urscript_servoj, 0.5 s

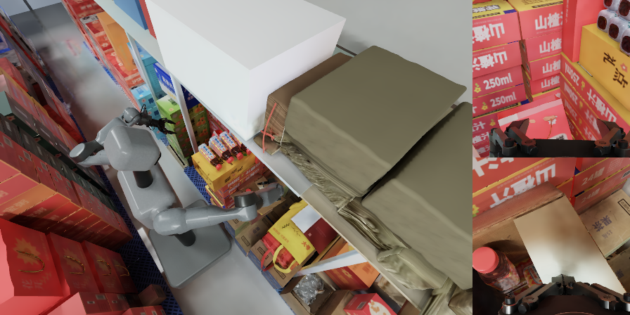R joints 39 63 -125 63 91 -8 -36, 626 -195 367, 18 37 -91, 90 -43 0, 0. L joints 133 -49 -113 -123 -52 35 49, 296 451 643, 76 -31 -57, -37 -93 1, 89. Camera 97 -615 1795, 30 46 -84, 83 -56 0
servoj([0.6870, 1.0934, -2.1770, 1.0968, 1.5805, -0.1375, -0.6245]) # right
rq_move(255) # right
servoj([2.3267, -0.8570, -1.9720, -2.1445, -0.9112, 0.6151, 0.8570]) # left
rq_move(0) # left

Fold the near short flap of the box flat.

servoj([0.8093, 0.9606, -2.2191, 1.2559, 1.5033, -0.0308, -0.6561]) # right
